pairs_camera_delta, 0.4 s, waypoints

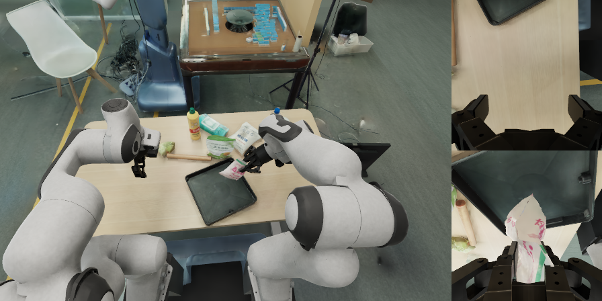R 73 70 1040, -69 46 56, 11 83 -55, 21. L -308 58 923, -2 56 83, -1 83 -56, 85. Camera 1111, 2 -56 -83

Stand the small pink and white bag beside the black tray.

R: position x=+88 y=+3 z=+8 rotation rx=+3.4 ry=+27.9 rz=-18.1 grip=-21
